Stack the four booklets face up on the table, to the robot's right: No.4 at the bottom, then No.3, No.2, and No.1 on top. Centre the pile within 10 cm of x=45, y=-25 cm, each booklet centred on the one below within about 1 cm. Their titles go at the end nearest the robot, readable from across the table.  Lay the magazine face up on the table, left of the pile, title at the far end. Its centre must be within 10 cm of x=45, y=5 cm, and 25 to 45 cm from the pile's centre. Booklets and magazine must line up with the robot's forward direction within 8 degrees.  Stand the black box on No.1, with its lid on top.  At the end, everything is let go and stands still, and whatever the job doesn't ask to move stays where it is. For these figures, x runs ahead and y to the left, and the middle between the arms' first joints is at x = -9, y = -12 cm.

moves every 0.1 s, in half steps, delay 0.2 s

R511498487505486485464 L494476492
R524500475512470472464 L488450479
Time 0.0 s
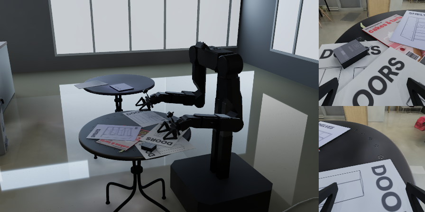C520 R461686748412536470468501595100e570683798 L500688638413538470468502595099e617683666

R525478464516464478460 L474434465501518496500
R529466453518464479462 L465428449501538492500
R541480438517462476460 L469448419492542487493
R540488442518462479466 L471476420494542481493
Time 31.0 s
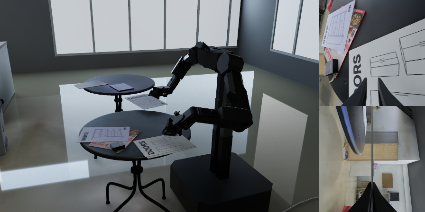C520 R479684808439500421500400500002e546625860 L501683634433562541574562527014e606650612

L376502551531458490500
L377504554533458491495
L377508554535458491495
L383512556538458490493e405512596
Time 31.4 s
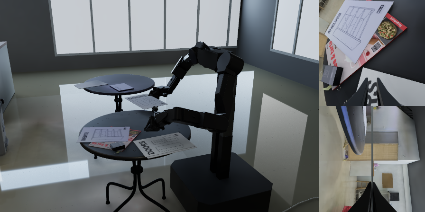C520 R479684808439500421500400500002e546625860 L475682645427561530565548559010e582667633

L384516557538456490500
L392520553538456490500
L398524555538456490500
L413530548538456490500
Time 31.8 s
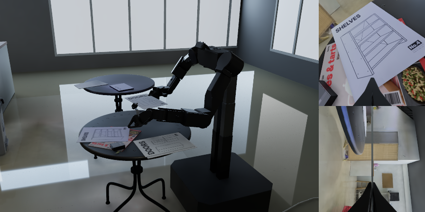C520 R479684808439500421500400500002e546625860 L450683656421557520542527587000e562669653

L425530543539456491500
L441538534524476493500e450464522
L450540533508496494500e453456488
L478552507496500492500
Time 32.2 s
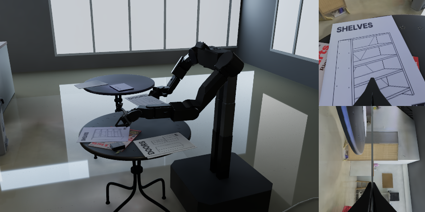C520 R479684808439500421500400500002e546625860 L431685665418556509512501599000e548665668

L500556487496498492500
L512558483498498493500
L513554481498500495500
L510542478
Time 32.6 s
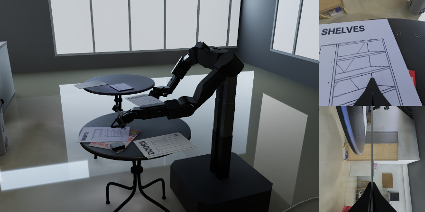C520 R479684808439500421500400500002e546625860 L425691671418556511512498599000e542659668

L509538474495498496500
L507524473495498496500e499492472
L509520475496498494500e503494473
L512520472493500495500
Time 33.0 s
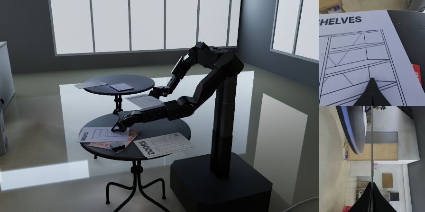C520 R479684808439500421500400500002e546625860 L425696672418556512512497599000e542659667

L512518472495498496500
L512518472495498496500
L511518474
L511518474
L508514484
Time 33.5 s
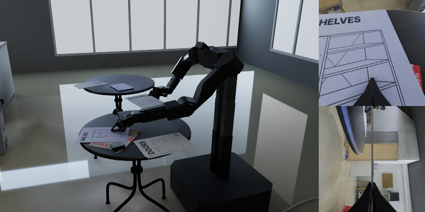C520 R479684808439500421500400500002e546625860 L425696671418556511513499599000e541658665

L506512494
L506510500
L506510502
L504510501
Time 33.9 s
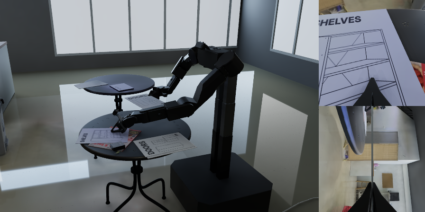C520 R479684808439500421500400500002e546625860 L425696668418556510512500599000e541657664

L504510501
L504510499
L504510501
L504510501
L504510501
L504508501
L504508501
L504508501
L504508501
L504510501
L504512501
L510512519501502496500
L517512536502504494500
L525512560501508496500
L531514581501512496500
L535514597504514495500e530534528
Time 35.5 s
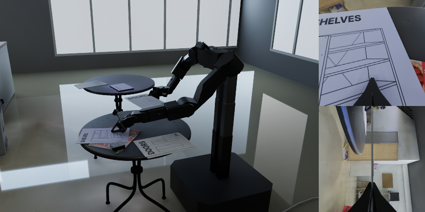C520 R479684808439500421500400500002e546625860 L426696668419558509512501599000e542658664

L538516609506516496500e530534528
L547518606499518496500
L554518598502514494500
L561518611505516493500
